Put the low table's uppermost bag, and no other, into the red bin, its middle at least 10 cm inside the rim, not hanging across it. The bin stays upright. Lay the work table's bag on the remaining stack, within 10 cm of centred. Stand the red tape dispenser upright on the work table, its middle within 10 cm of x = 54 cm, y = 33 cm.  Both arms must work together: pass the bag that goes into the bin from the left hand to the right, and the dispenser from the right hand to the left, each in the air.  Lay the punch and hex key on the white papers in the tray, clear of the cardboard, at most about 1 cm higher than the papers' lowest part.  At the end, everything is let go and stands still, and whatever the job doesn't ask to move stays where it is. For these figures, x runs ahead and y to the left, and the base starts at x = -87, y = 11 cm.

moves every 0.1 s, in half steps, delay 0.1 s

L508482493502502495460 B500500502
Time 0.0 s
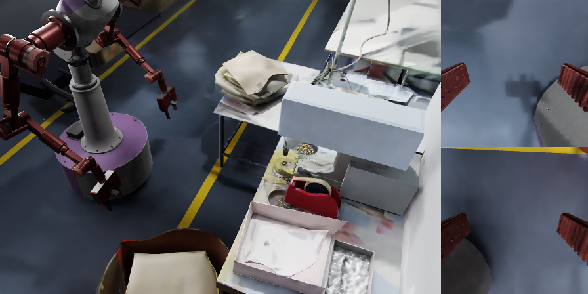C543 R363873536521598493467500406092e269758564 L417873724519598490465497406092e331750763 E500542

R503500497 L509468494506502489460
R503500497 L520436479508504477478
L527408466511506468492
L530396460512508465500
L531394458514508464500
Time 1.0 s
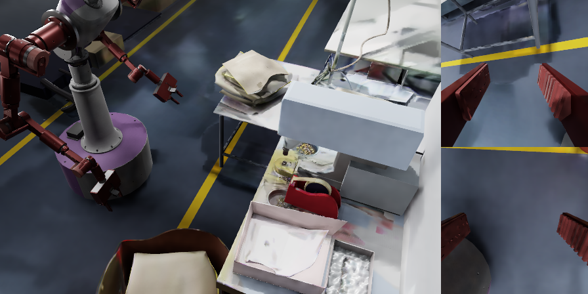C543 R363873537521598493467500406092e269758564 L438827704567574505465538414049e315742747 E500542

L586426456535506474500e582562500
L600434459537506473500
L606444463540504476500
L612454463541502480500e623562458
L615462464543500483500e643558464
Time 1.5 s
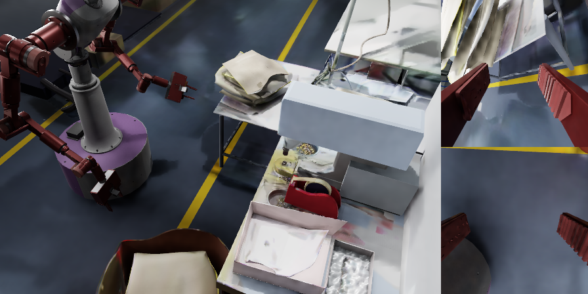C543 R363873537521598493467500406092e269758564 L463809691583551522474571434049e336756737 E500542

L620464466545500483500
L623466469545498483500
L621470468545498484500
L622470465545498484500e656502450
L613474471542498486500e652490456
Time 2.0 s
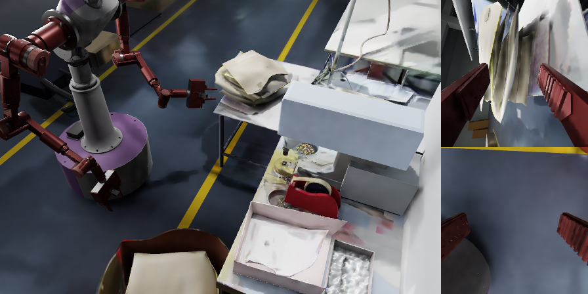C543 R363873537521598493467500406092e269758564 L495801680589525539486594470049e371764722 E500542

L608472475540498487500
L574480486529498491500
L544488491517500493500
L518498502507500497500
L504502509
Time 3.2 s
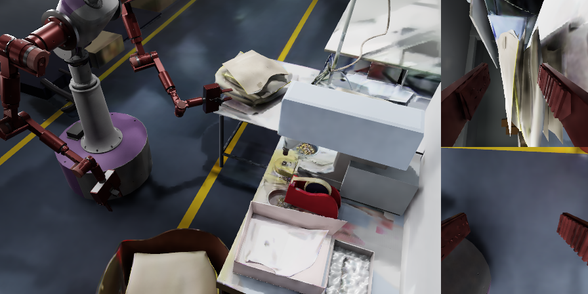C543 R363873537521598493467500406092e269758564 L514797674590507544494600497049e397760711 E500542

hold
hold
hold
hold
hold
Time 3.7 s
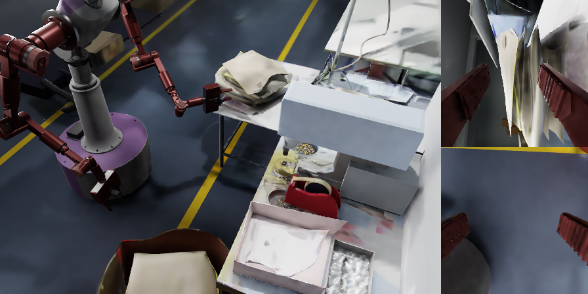C543 R363873537521598493467500406092e269758564 L514797674590507544494600497049e398760711 E500542

hold
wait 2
L514502508
L529502514
L557502531500498500500
L580504544
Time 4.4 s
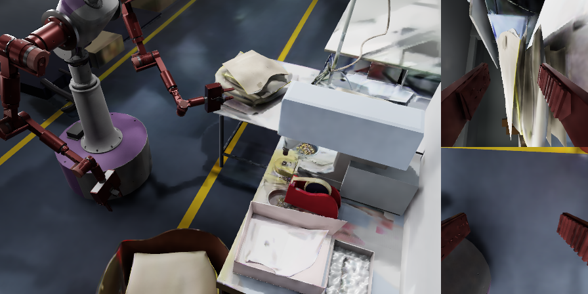C543 R363873537521598493467500406092e269758564 L519796677589506544495600496049e401759712 E500542

L581498541
L575496537
L562494532e550482508
L551492527e543482507
L535494518
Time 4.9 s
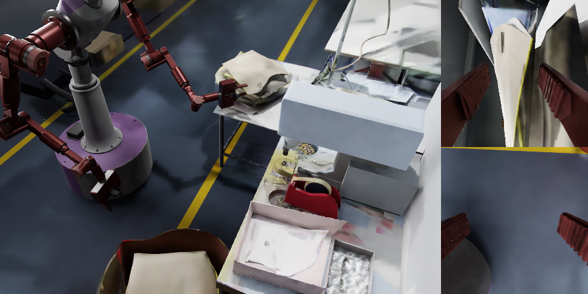C543 R363873537521598493467500406092e269758564 L538797686589507545495600496049e413756714 E500542

L521496511
L510498505
hold
hold
hold
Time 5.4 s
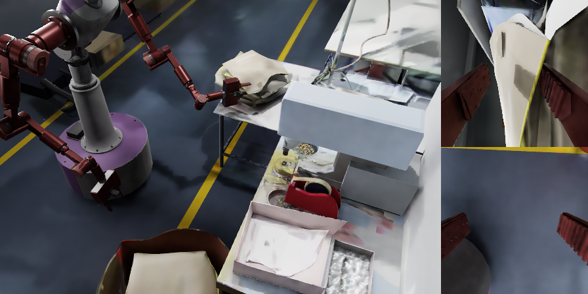C543 R363873537521598493467500406092e269758564 L542796688589506545495600496049e416755715 E500542

L500500500500498500460
L500500500500498500460
L500500500500500500474
L500500500500500500487
L500500500500500500491
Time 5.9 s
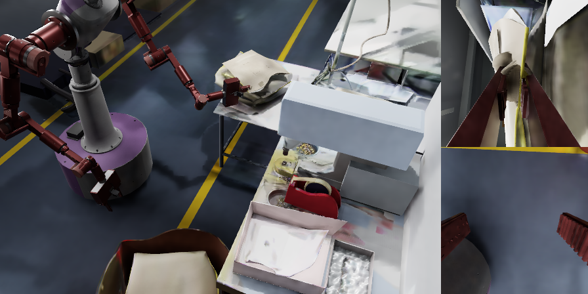C543 R363873537521598493467500406092e269758564 L542796689589506545495600497010e417754714 E500542

L500500500500500500491
L500500500500500500491
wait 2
L500490500
L500482500
L499462498
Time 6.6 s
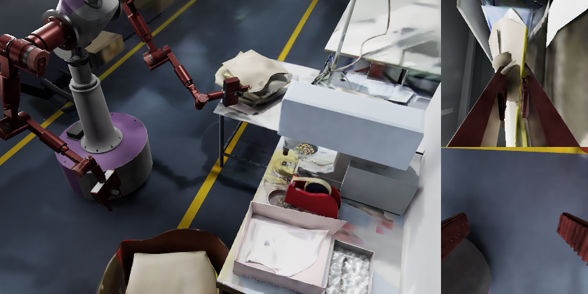C543 R363873537521598493467500406092e269758564 L542795688589507545494600496010e416755715 E500542

L498446501
L490426497
L482412492
L479412491
L479416489
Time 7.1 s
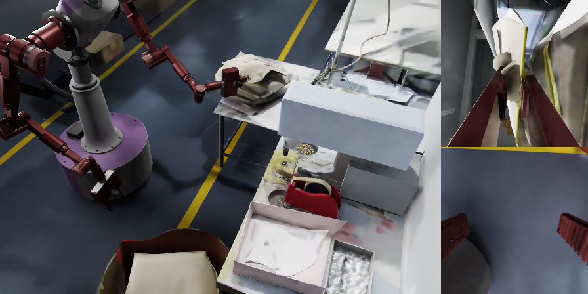C543 R363873537521598493467500406092e269758564 L540776687589507545495600496009e413757721 E500542

L484442493
L490464495e506500509
L495484498e507498508
L500496500
hold
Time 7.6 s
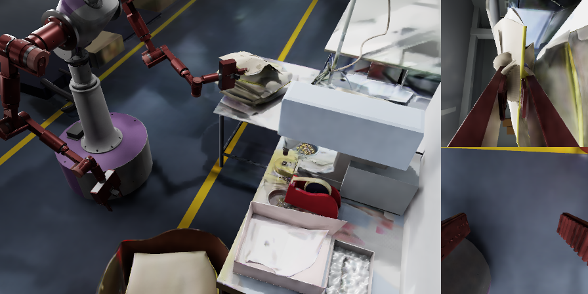C543 R363873537521598493467500406092e269758564 L537765686589507545494600496009e412758723 E500542

hold
hold
hold
R507482495500502496500 L497488493
R515464494503504490500 L493476488500504500491
R529428486505510481500 L487454477500512500491
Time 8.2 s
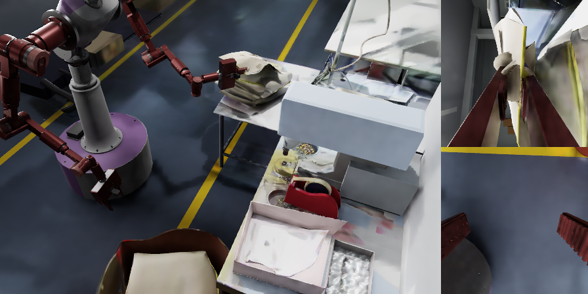C543 R364870536523597493466502406092e268757564 L536763686589507545494600496009e412758724 E500542

R540400480507514474500 L483436468500514500491
R543390479508514471500 L477434464500516500491
R544386481507514469500 L476432460500520500491
R544386481507516469500 L467440455500524500491
R545386483510516470500 L458452448498528501491
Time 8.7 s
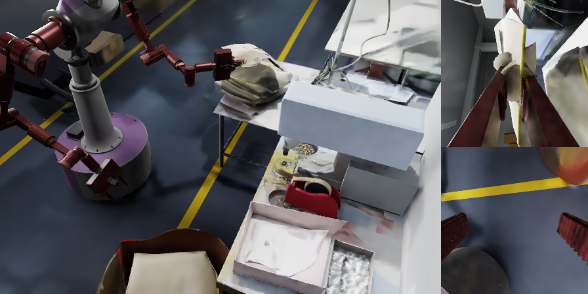C543 R376843531547588495457518411092e258752564 L530746676595507530494600498009e408760728 E500542

R549384489512512471500 L451466442498532501491
R553386499515510473500 L449472441500534500491
R557388510520510473500 L444480440500536500491
R558390516522508474500 L444488438500538500491
R561392525524504478500 L442492439500538500491
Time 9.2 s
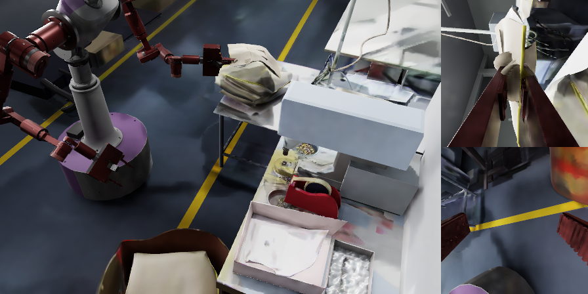C543 R392809531570572502456545422092e256750563 L515737658600507494493600499009e402762740 E500542

R564396533526502479500 L442494439500538500491
R567398538528500478500 L441498437500538500491
R567400545531498479500 L439500438500538500491
R567404551533496481500 L440500440500538500491
R569406555534494482500 L440498440500538500491
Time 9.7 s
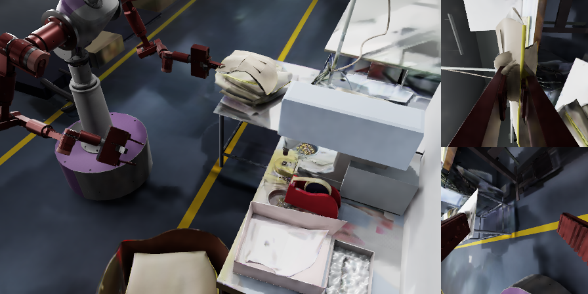C543 R408784541581556518466570437092e264755562 L500735642592506462494600501009e399761752 E500543

R570408558535492484500 L440498440502538499491
R570410563535490484500 L439498438502538499491
R570410565535490484500 L442498439500538500491
R570410565537492484500 L442498439500538500491
R570410565537492484500 L446498444500534500491e528484517
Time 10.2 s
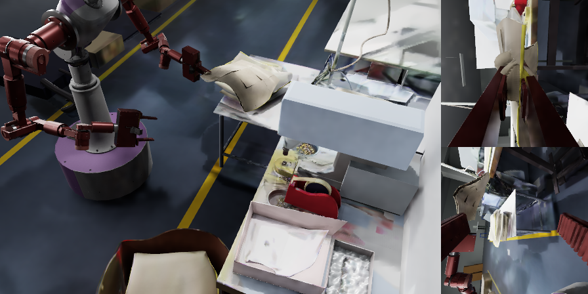C543 R427759557586533539482591462092e283763563 L484735625572506431495600504009e404758761 E500543

R569412566537490484500 L450496449500532500491e530486512
R570418565533490485500 L465498464500522500491
R573422566531492486500 L479498480500514500491
R579438566523494489500 L490500491500506500491
R583454564519496493500
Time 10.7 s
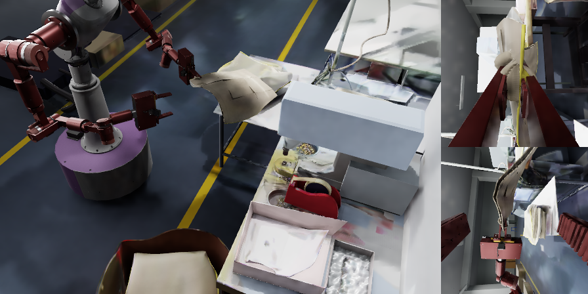C543 R446738575585507553497600492092e305766570 L473735615556506417496600505009e411754764 E500543

R584472561511496496500
R585486559506498498500
R585492557
R583496558
R577496554e558490501
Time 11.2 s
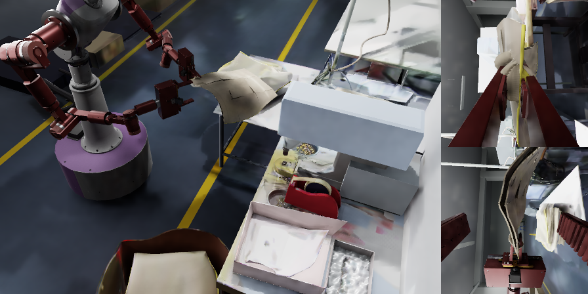C543 R469733591584500555499600500092e324764578 L473734615556506417496600505009e411754764 E500543

R571496550e553490492
R550498534
R530498516
R513498510
R503500503
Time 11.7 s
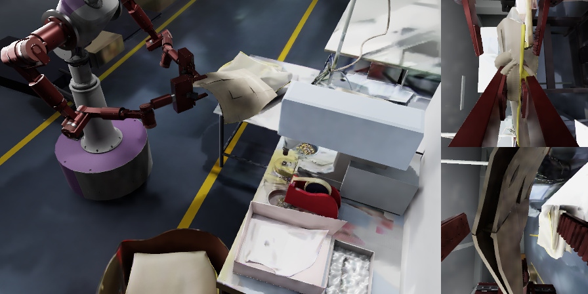C543 R483733600584500555500600500092e335762578 L474734615556506417496600505009e411754765 E500543

hold
hold
R500496500499500498460
R500492500499500498460
R500486500500500500460
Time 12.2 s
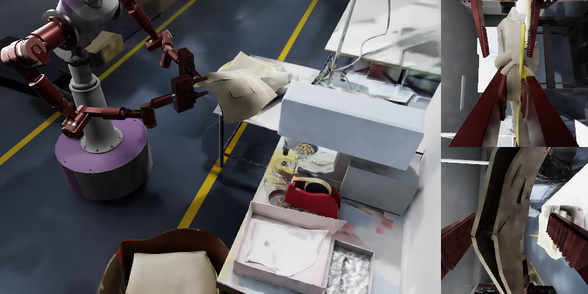C543 R483732600584500555500600500063e336762578 L474734615556506417496600505009e411754765 E500543

R500482500501500502460e505502481
R500484500500500500462e504504477
R500494500498500501477
R500496500500500500489
R500496500502500499489
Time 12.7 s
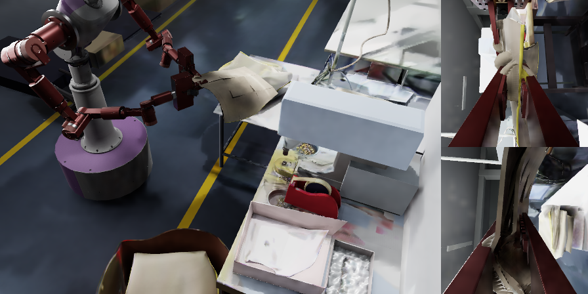C543 R483730601583501555500600498011e336762575 L473733615556505417498600505009e411754765 E500543

R499498498503500501489
hold
hold
hold
L500500500500500500540
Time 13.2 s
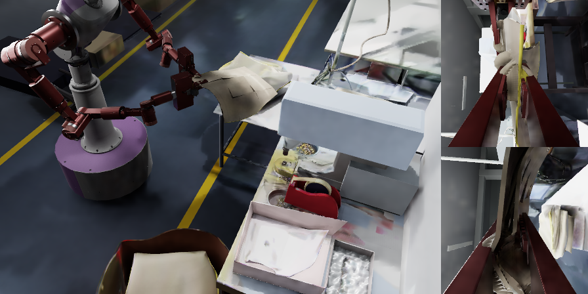C543 R483730601583501555500600498011e336762575 L473733615556505417498600505009e411754765 E500543

L500500500500500500540
L500500500502500499540
L500500500502500499522
L500500500500500500508
hold
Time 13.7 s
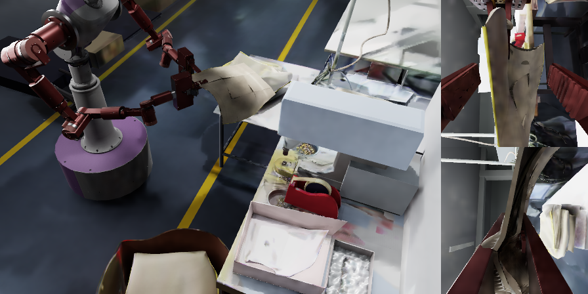C543 R483729601583501555499600500009e336762575 L473734615556506417496600505069e411754764 E500543

hold
hold
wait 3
L496500506
L494500511
L485502523
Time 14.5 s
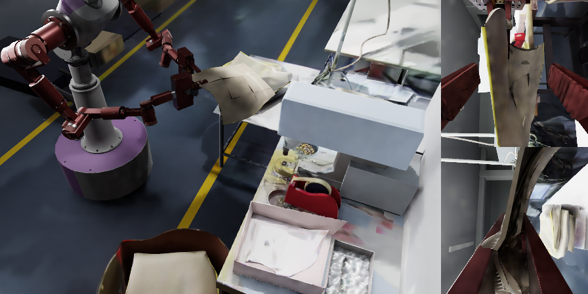C543 R483729601583501555499600500009e336762575 L473734616556506417496600505069e411754766 E500543

L478502532
R490500485 L475504535
R481502469498504501491 L476506537
R460504436499508503491 L477506539
R442506411499510503491 L479506538
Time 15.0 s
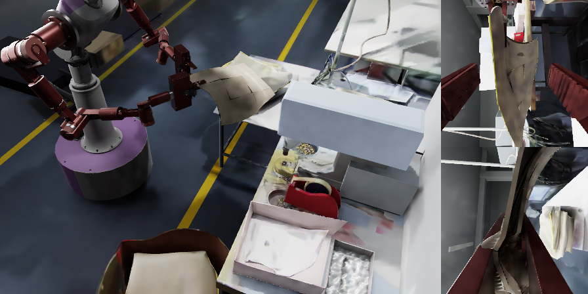C543 R480728596584501554500600499009e333763574 L467734625556506417497600505069e403753774 E500543

R433508399499512503491 L482510541
R432506398500514504491 L486512542500496500500
R432508398498514505491 L492514542500494500500e435502521
R432508396497512503491 L494518541500494500500
R430506396499512503491 L499520541498494501500
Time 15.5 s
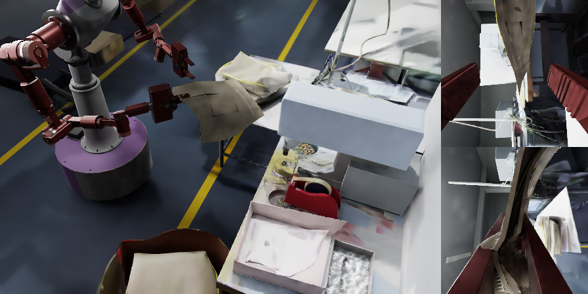C543 R460729566590504542496600498009e316766565 L464737637559506420497600505069e388752782 E500542

R429508399500512504491 L505520541497494499500
R426510402500512504491 L508520538499492498500
R422510404499514503491 L511524539500490500500
R416512410497514503491 L512524536498492501500
R411512414497512503491 L513524538500490500500
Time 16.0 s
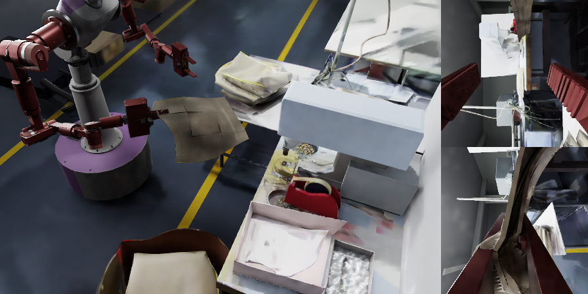C543 R442731543594507532494600498009e300766559 L466741647564503423498600503069e371753783 E500542

R408512418499512503491 L513522538500490500500
R407514420499512503491 L513520538497492499500
R403516426497512503491 L514520537497492499500
R400514429498512501491 L514520537498490501500e423502446
R397518433498512501491 L513516540500490500500e432498447
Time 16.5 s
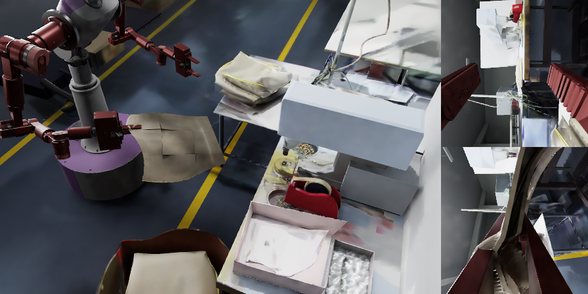C543 R417733521597509521492600496009e279760559 L470746657571502429499600502069e350754773 E500542

R394518438499514503491 L513514540498490501500
R391518441499514503491 L515512539500490500500
R390518444498512501491 L516510541498490501500
R390518444498512501491 L516508541498490501500e464496456
R389518446498512501491 L516508541498490501500
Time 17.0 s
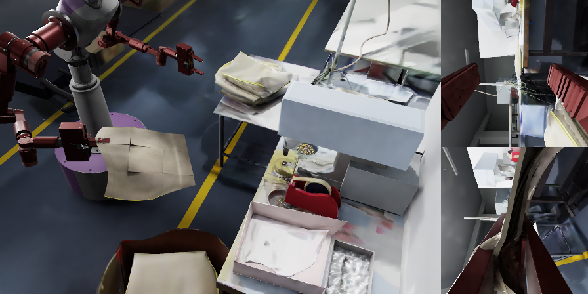C543 R388737504599510509491599493009e262752568 L474750669577501436499600501069e336754760 E500542

R387518447498512501491 L516504541499490498500
R389518446498512501491 L517502543500490500500
R390518448498512501491 L516500541498490501500e494496500
R389516446497512499491 L516498541500490500500
R389516446497512499491 L516498541498490501500
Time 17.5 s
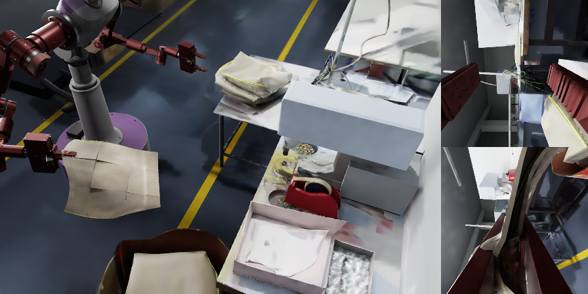C543 R358741490599510498490599491009e253745575 L478751679582501443499600500069e330753754 E500542

R390516448498512501491 L516496541500492500500
R390516448496512501491 L516496541500490500500
R388516445496514501491 L515494539500490500500
R389516446497512499491 L516496541500490500500
R389516446497512499491 L516494541500492500500
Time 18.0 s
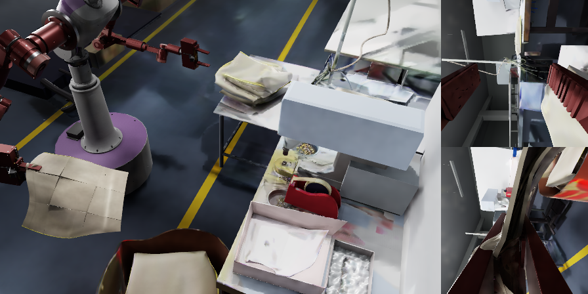C543 R328746475598510486489599490009e248741576 L483750690587501451499600500069e329752753 E500542

R400514451498512501491 L515494539500492500500
R408512456498510501491 L514496535500492500500
R435508470498506501491 L509498524
R460504481500504500491 L505498513500496500500
R482502492 L503498503
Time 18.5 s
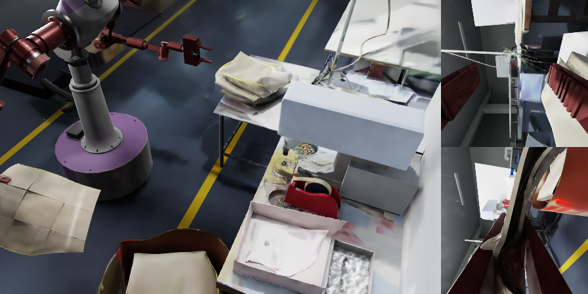C543 R305749465597510477487599489009e244738571 L486749699590501456499600500069e329752754 E500542

R495500498
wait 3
B505499500
B510499500
B514499500
B518498500
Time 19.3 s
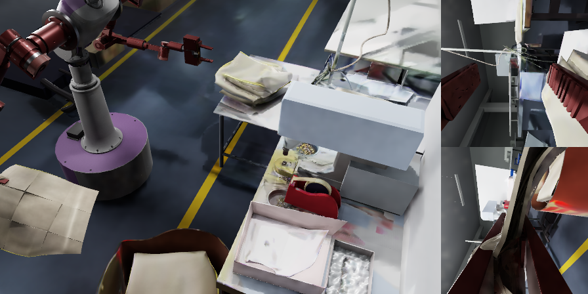C543 R304750464597510477488599489009e245738570 L487749699590501457499600500069e330752753 E500542

B519498500
B519497500
B520497500
B519497500
B519497500
